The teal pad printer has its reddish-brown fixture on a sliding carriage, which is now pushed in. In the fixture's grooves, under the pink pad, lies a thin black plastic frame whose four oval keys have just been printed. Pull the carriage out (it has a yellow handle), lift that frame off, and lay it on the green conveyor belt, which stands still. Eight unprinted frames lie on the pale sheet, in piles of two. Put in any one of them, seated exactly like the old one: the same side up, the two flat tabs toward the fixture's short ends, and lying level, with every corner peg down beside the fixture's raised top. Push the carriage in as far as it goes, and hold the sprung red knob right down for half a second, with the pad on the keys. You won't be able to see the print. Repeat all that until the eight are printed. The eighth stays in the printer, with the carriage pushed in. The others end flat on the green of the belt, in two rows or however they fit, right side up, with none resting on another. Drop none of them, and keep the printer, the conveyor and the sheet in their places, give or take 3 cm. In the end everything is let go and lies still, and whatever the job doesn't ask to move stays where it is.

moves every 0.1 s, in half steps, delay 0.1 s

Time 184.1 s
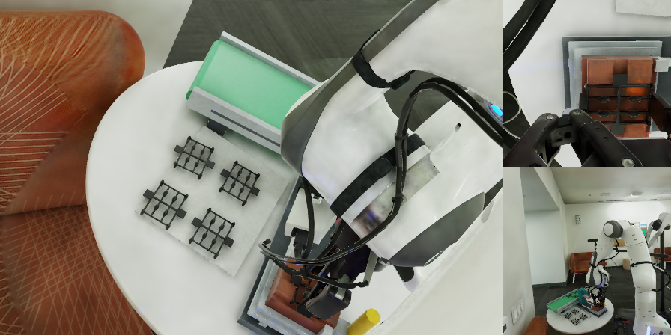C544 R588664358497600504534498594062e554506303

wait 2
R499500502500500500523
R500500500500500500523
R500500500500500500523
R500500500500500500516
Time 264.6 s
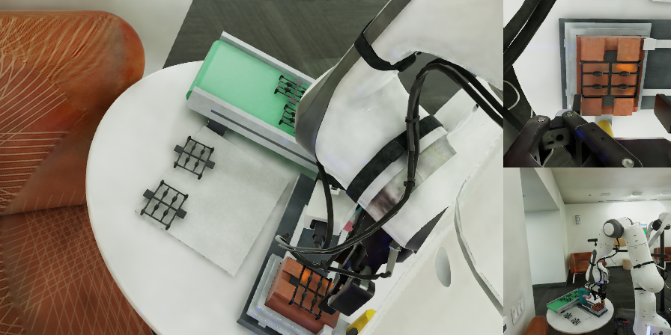C544 R593657357501600504534496594068e548503299

R514474418519500531460
R522484415520498529460
R522500429519498526460
R518512442516496523464
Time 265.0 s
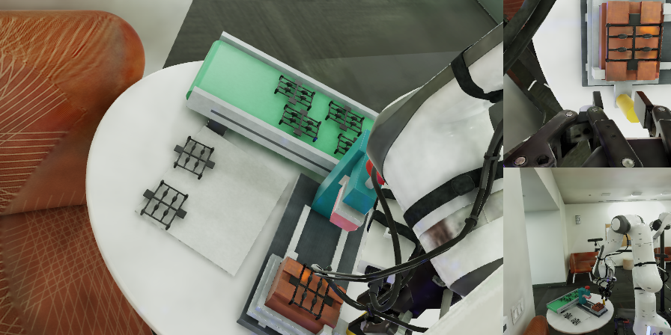C544 R600654346491599512535492593032e555500289

R509534467511496519473
R504552486504496511482
R505564503499496506491
R507570514494496504500
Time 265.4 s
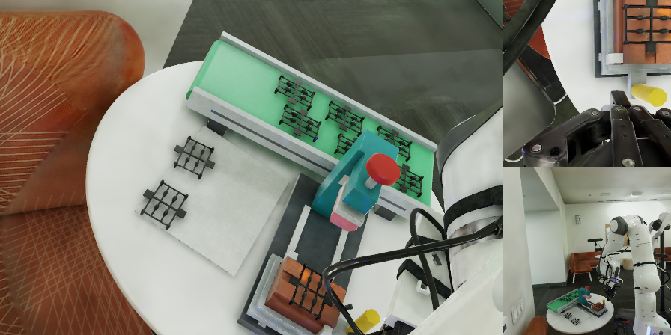C544 R603657340484597520536487592001e557501292

R509556524492496503500
R514538531495496502500
R516520536
R516508541
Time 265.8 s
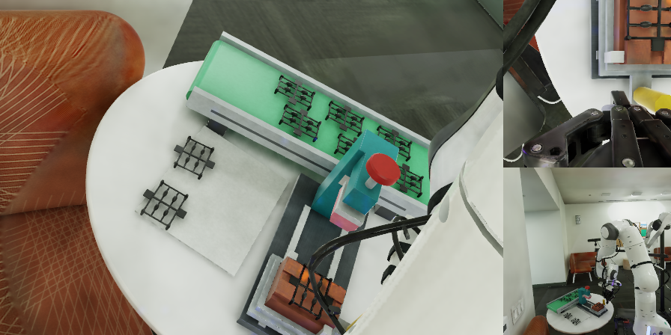C544 R604664343484597518535489593000e554507305

R519504553
R521502567
R527502583497504505500
R530502596497504505500
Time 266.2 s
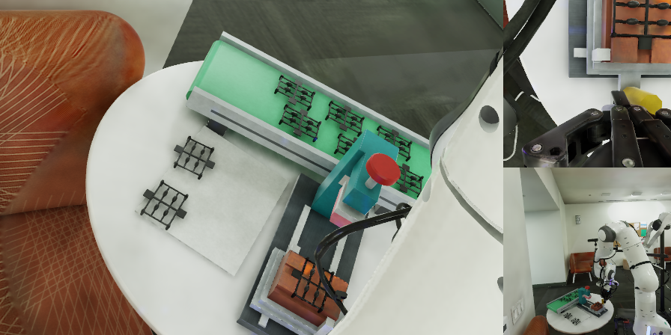C544 R607665350484597518533488594000e554510310

R527502583496504505500
R526502576
R521504567496502505500
R519502559
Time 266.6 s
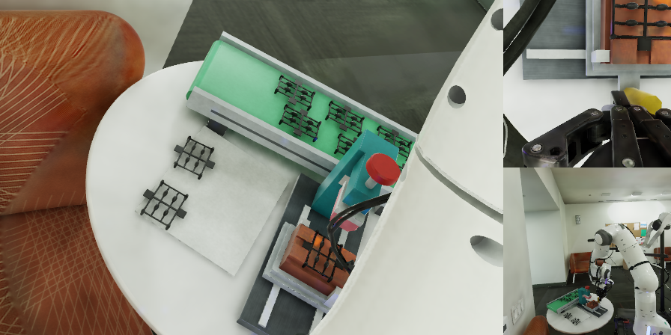C544 R611665362484597519534488593000e553514316

R516502551
R512500536496502505500
R510500531496502505500
R507500528496502505500
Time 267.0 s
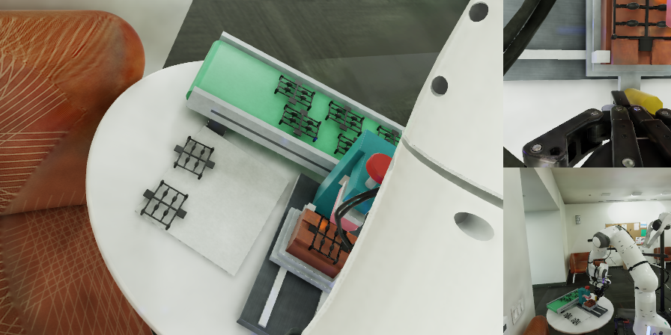C544 R614665369483597519534487593000e554517320

R508498526496502505500
R506498525496502503500
R505498522495502502500
R503494521494502504500
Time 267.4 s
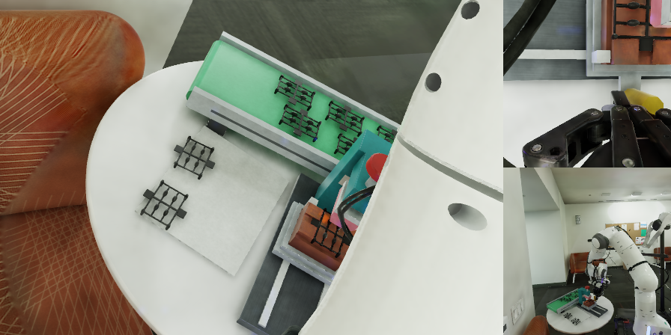C544 R615666372483597519534487593000e554518321

R502488523496502505500
R502488519496502505500
R499490515
R499490511
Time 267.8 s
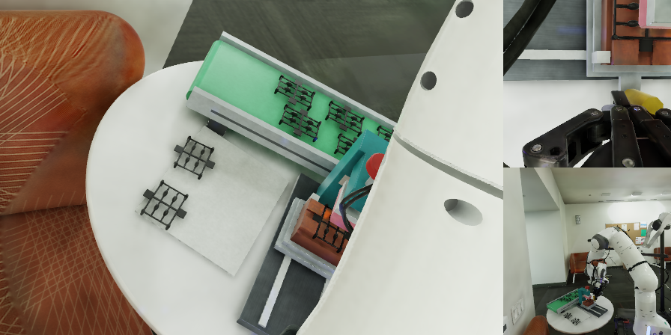C544 R615665374484597519534488593000e554519322

R498492508
R498492508
R498492508
R499492506
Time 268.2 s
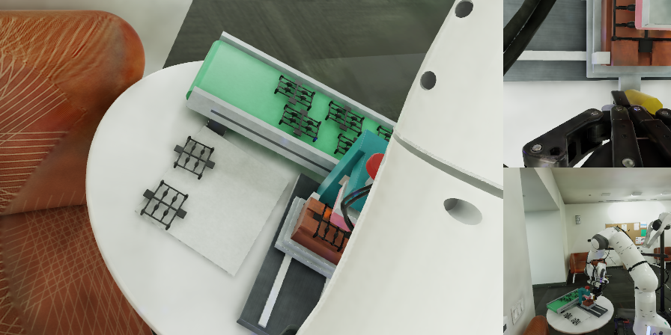C544 R615665374483597518534489593000e554519322

R500494504
R501496503
R501496503
R503496504
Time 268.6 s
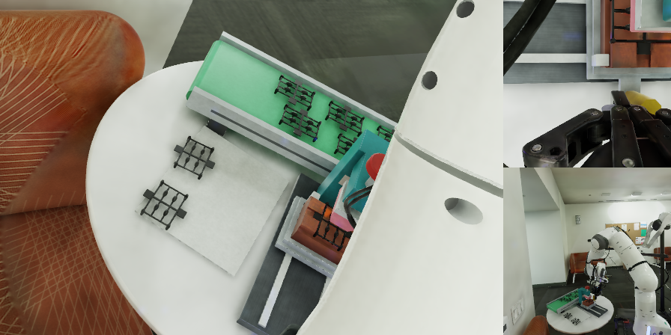C544 R615665375482597517535490593000e554519322

R503496504
R503498504
R503498504
R503498504
R503498504
R503498504
R503498504
R500496491
R496494480
R491484467
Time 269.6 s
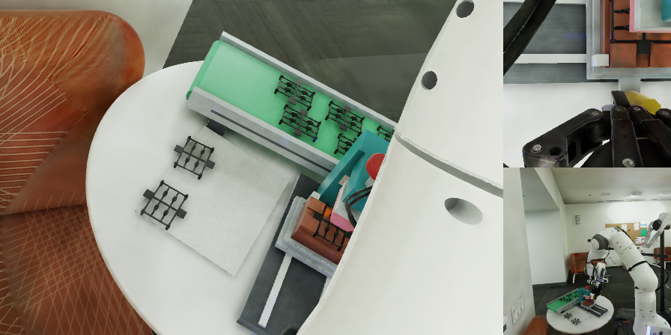C544 R615664375481597517535490593000e554519322

R486474454
R480444458
R475418459
R467384467
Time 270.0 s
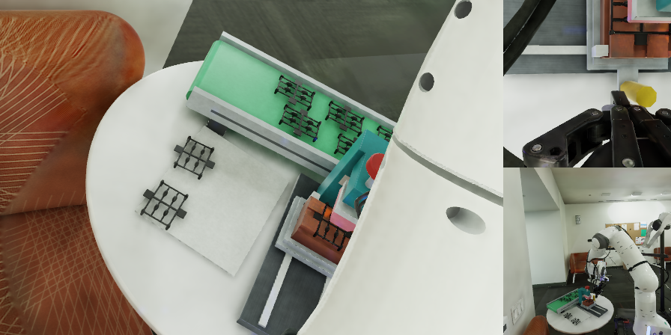C544 R617660373484597517534490593000e553516319

R460362472
R452354475503502508500
R447352475504502511500
R438370482505500513500
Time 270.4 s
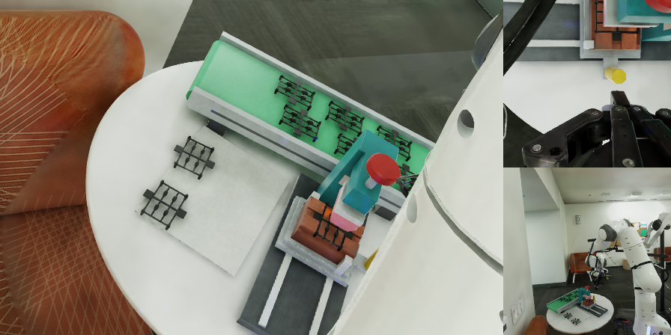C544 R620639373488598515534490593000e552506304

R430386489507500514500
R413422510507498514500
R402448529505498513500
R411478525503496512500
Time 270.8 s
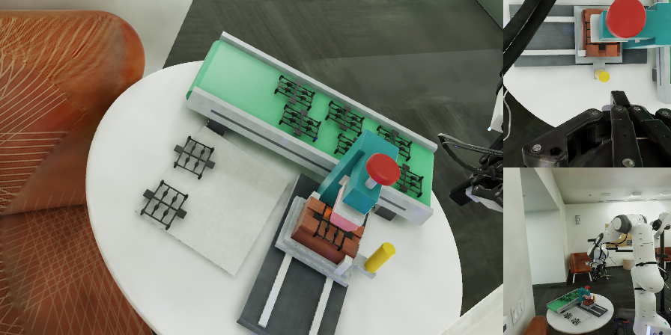C544 R616620376487598517536488593000e557499285

R410500533500496509500
R412510541497496505500
R423514537497496505500
R431524538497496505500
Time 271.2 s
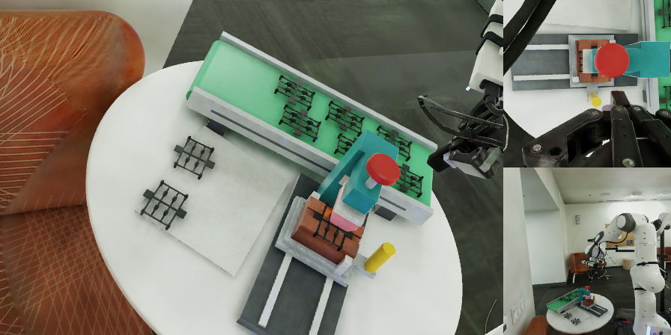C544 R606617382484597519536488593000e557499282

R439536536
R454552523
R465564513
R479568501
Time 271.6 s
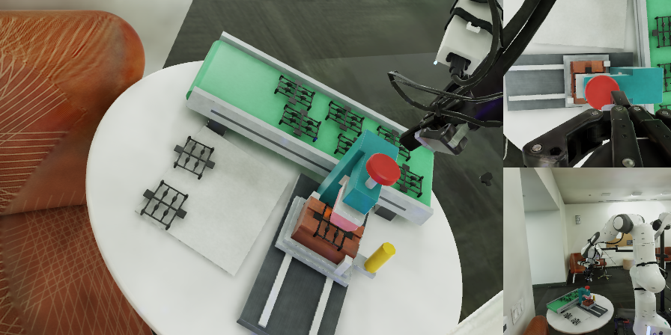C544 R599619388482597519537489592000e554499287

R488566497
R492562494
R494560493
R494548493
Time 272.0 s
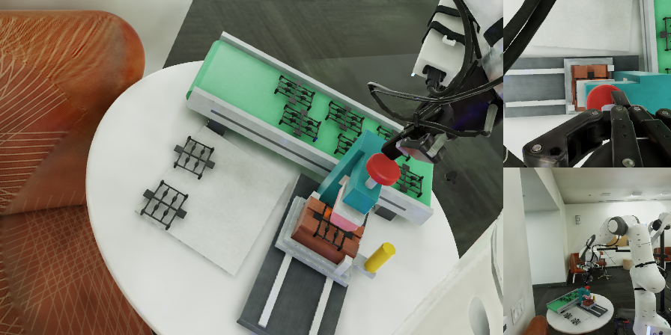C544 R598625389482597517537490593000e551501294

R495546491
R493542492
R493544492
R492542489
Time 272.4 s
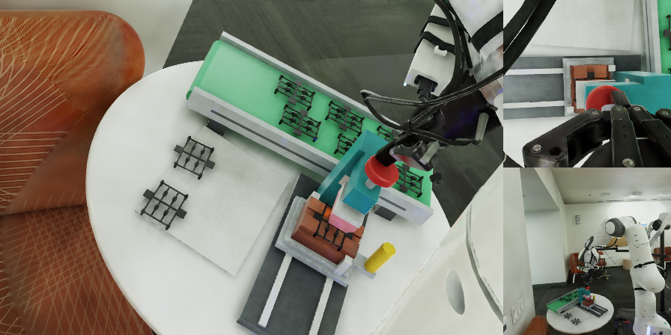C544 R598629389482597517536490593000e549502297

R493544488
R491546487
R492542485
R492542485
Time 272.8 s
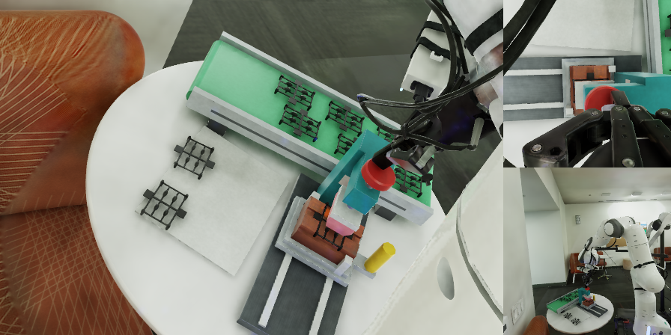C544 R598631390482597518536490593000e549503299

R492544485
R492542485
R492540485
R490536484
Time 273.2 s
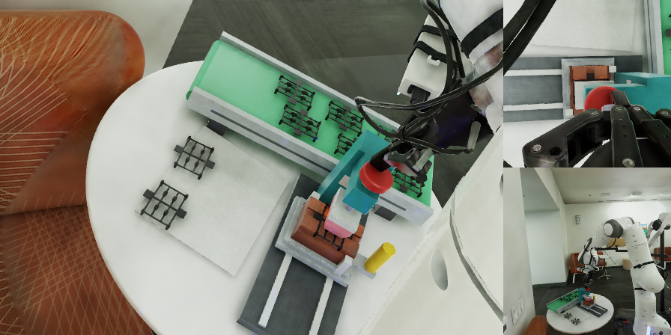C544 R598632390482597518536490593000e548504300

R490534484
R491530482
R491524482
R492520483
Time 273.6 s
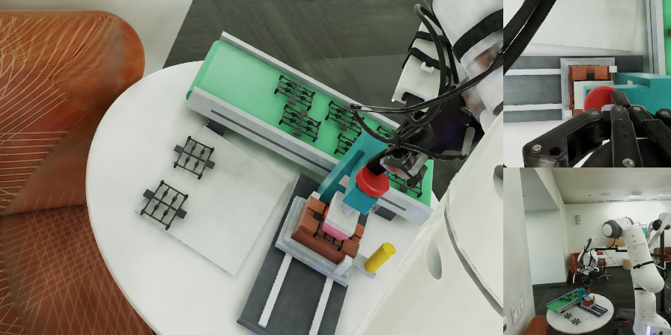C544 R598634390482597518535489593000e548504301

R492520483
R491520482
R491520482
R491520482
R491520482
R491520482
R491520482
R491520482
R491520482
R491520482
R491520482
R491520482
R491520482
R491520482
R491520482
R491520482
R491520482
R491520482
R491520482
R491520482
R491508482
R491496482
R491462482
R491430482
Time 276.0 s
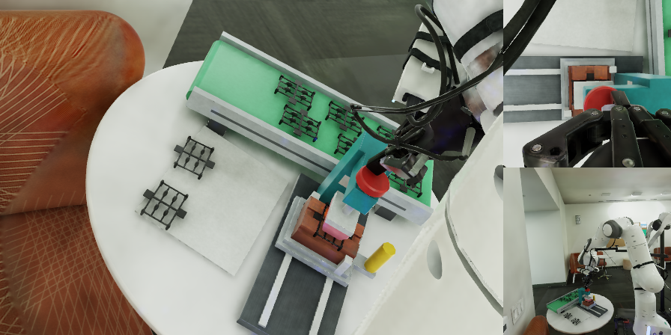C544 R598633390482597518535489593000e548504301

R501412483
R509408485
R535426486499504506500
R559446488498504508500
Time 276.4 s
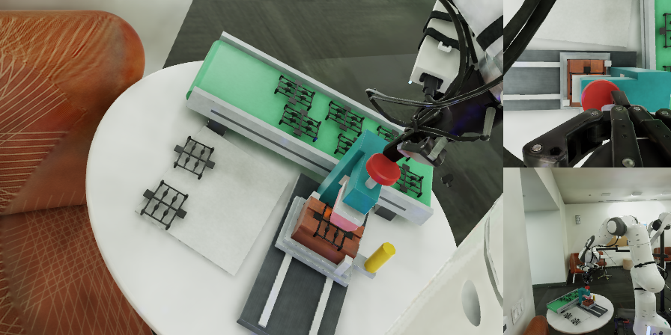C544 R600625390485597518533488593000e551502295

R555464491497502505500
R569480495
R577492501
R576498503
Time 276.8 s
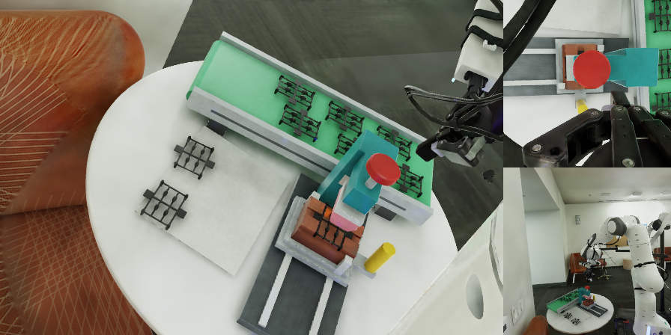C544 R609621389484597519535488593000e552502295

R571522504
R558544507
R536568508
R518582508
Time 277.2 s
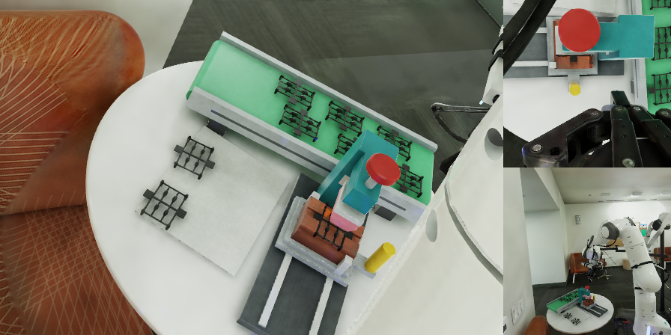C544 R620626388484597519535488593000e553506304

R509586509
R507556512
R509552513
R508554515
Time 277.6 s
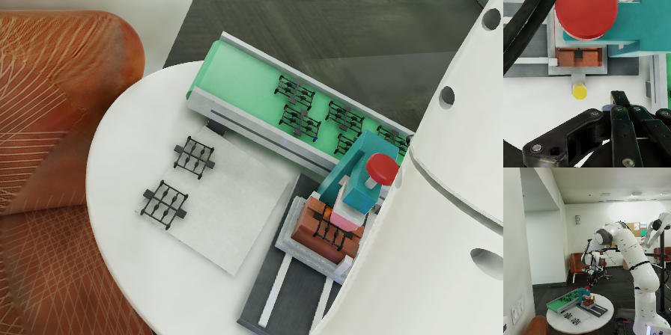C544 R620640388482597516535491593000e553513315

R508564515
R510548511
R512552512
R510556516
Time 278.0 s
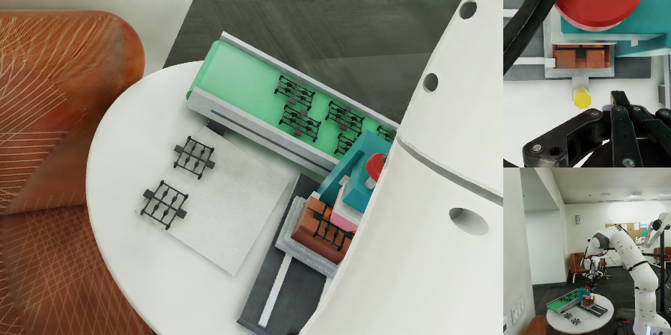C544 R620652387482597516535492593000e554518321

R509548518
R507542512
R508534511
R503514504
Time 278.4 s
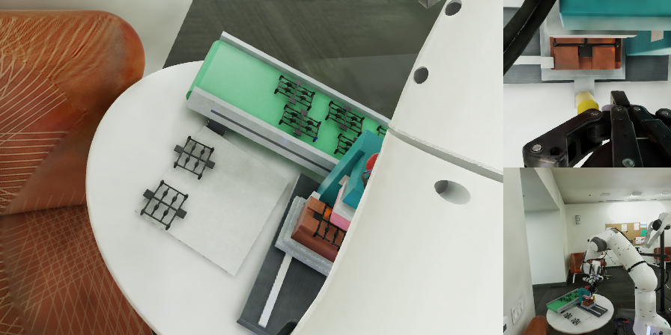C544 R619662387482597515535492593000e556523326

R500498496
R494484484
R489476473
R477476445
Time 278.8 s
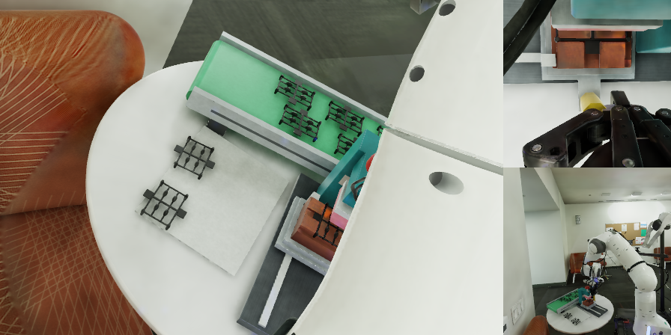C544 R619666385483597515535492593000e556525327

R464476421
R461474422
R454474414
R450474413
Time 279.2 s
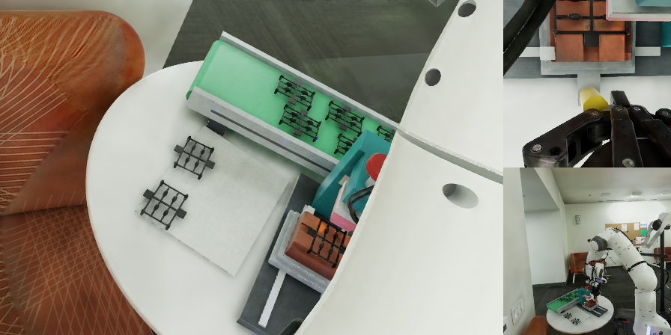C544 R617667377483597516535491593000e556521324

R453474421
R451474415
R449474412
R454474423
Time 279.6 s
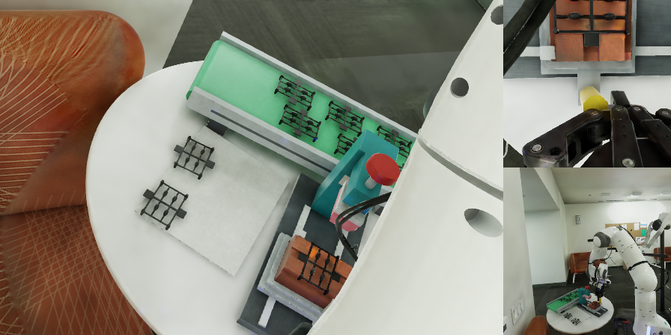C544 R613667366483597515535491593000e556516319

R458474438
R467474462
R475474482505500503500
R479474492505500503500
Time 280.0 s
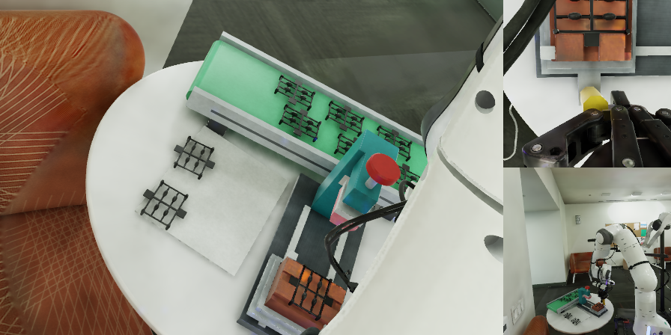C544 R610667357484597515535491593000e556513314

R481476493
R479464497502500501500
R477452502500500500500
R471430511495500496500
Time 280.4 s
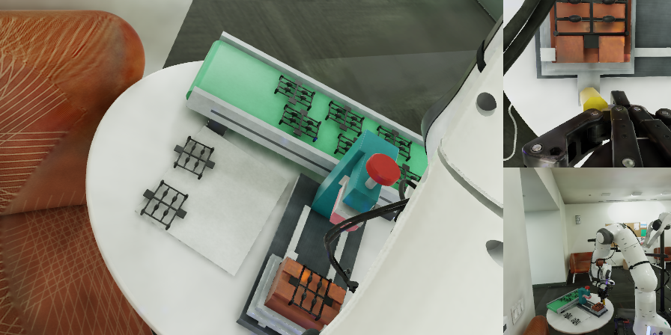C544 R610666357484597515535491593000e555512313

R468412520493502492500
R452418522492502489540
R438432519495504491540
R428456508495504491540
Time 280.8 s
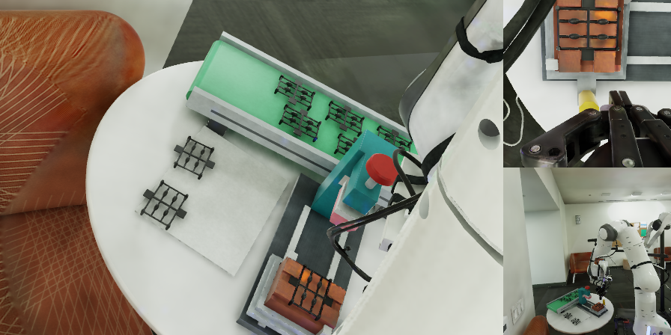C544 R606657359489599509533495594008e551507307

R426474498494504493540
R427486495493504492540
R430492494493504492540
R442504497495504491540
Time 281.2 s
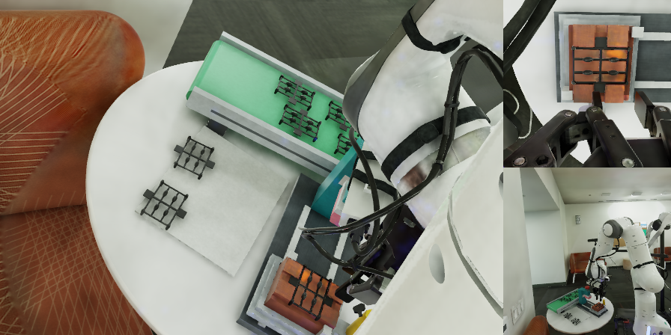C544 R596656359494600504533498594042e547504301

R453512500497504492540
R472508502500504496531
R489512506498504495523
R498516510498506495514
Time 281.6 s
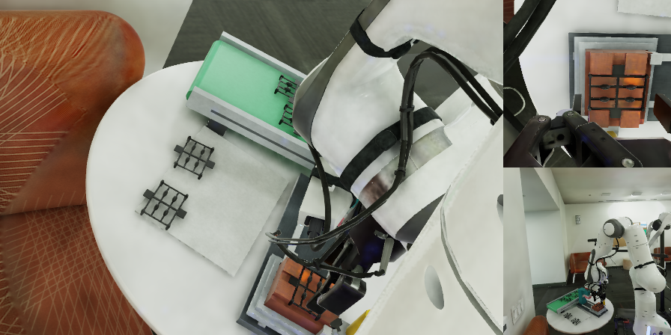C544 R588658357497600501533500594076e544504301

R499520511498506495505
R503522512498506495500
R507520514
R510516516
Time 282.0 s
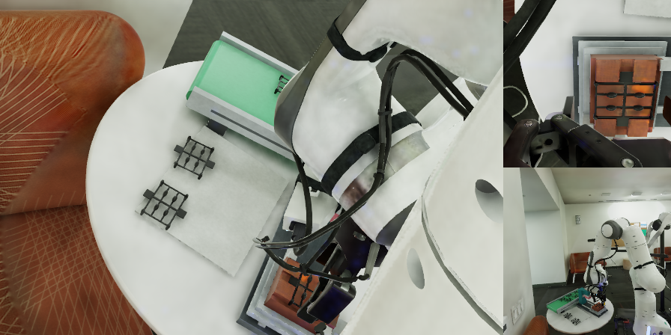C544 R587661356499600500534501594086e542505304

R511514519
R510514520
R510508520
R510504522
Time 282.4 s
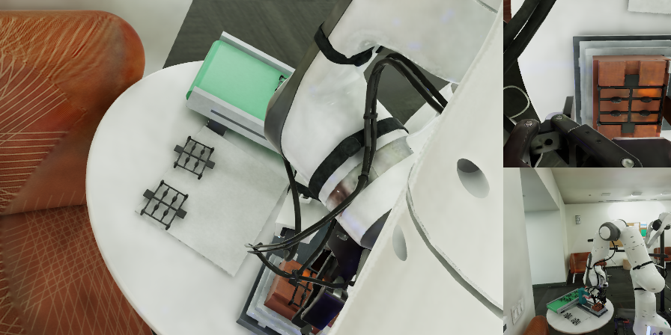C544 R587664356500600499536501593086e541507307

R510498522
R507496523
R508494521
R508494521
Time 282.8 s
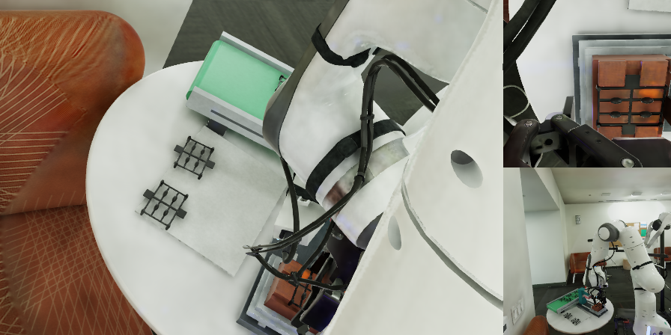C544 R587665356500600499536501593086e541508308

R507494519
R504496511
R500500504
hold
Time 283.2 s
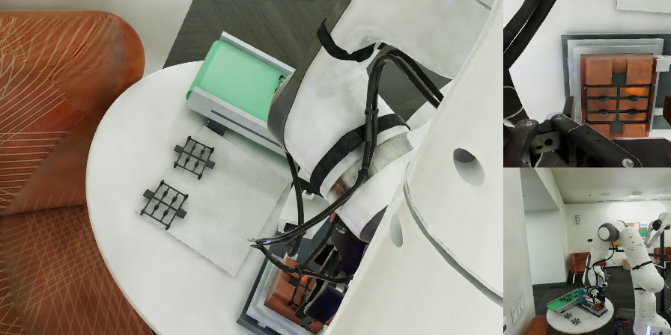C544 R588664358500600500536500593086e542508309

hold
hold
hold
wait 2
R498498499499500502460
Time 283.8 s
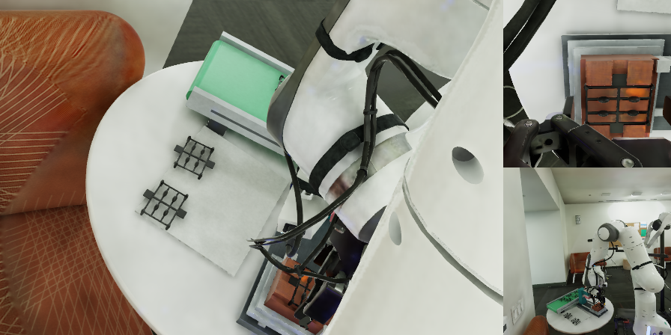C544 R588665358500600500536500593086e542508309

R498498499499500502460
R498498499499500502460
R498498499499500502460
R498498499499500502460
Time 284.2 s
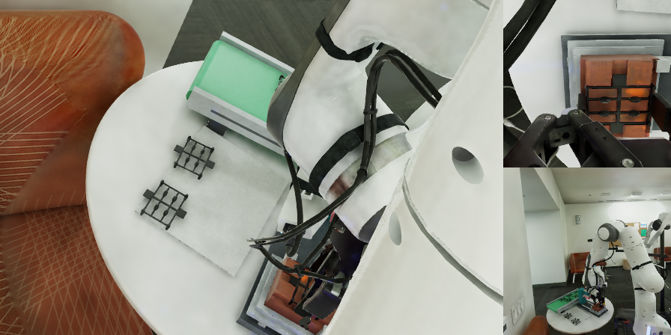C544 R588665358500600500536500593063e542508309

R498500499499500502460
R498500499500500500460
R499500497500500500460
hold
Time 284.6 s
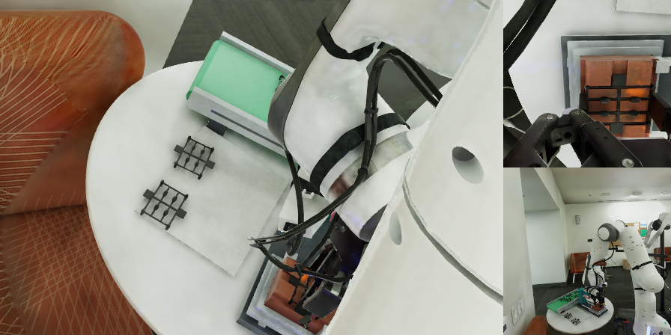C544 R588665359500600500536500593062e542508309

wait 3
R499490497
R499480497
R496464498500494500490
R490450502500492500490
R464438525502480501490
R439430544503468504490
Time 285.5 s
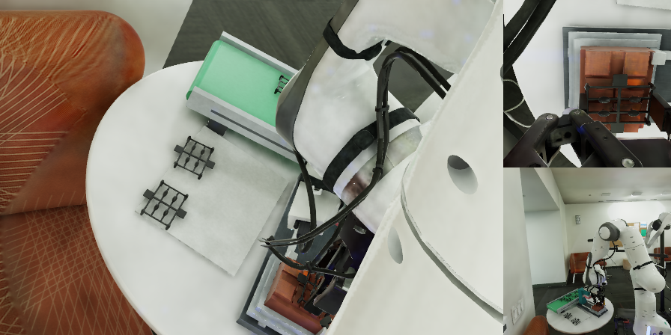C544 R590661359501600498531501595062e541506306

R423438561505462504490
R421446569505462504490
R435456564503466504490
R449464571502466501490
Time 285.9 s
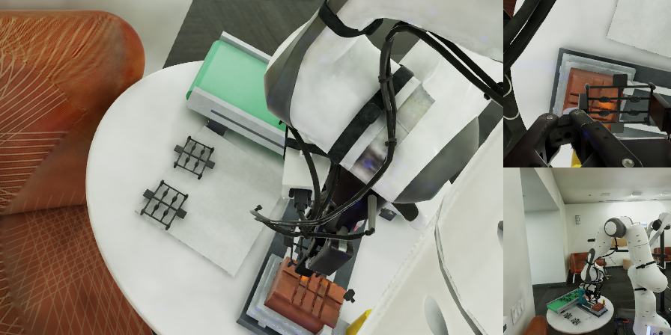C544 R580653367500600499512501599062e542503299

R456468579500464500490
R464474578500464500490
R471480586501462498490
R482488591499460497490
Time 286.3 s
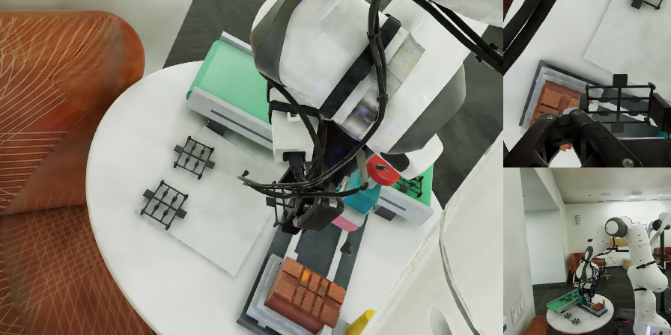C544 R573648377498600500494500600062e540503299

R490496588499464497490
R492502593497464496490
R493508600497462496490
R493512596499464497490
